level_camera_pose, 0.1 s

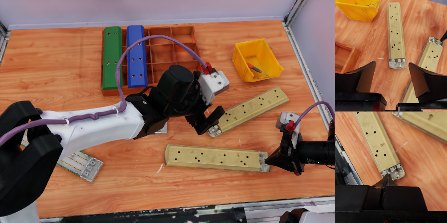R 299 648 190, -73 65 24, 47 21 86, 0. L 130 589 318, 82 45 35, 40 -2 -91, 82. Camera 697, 2 89 46, 100 -2 0
R575662298427565524547521586000 L533647329582545535540498409082

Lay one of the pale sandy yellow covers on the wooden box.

R575662298427564524546521586000 L538648321586545523527498404083
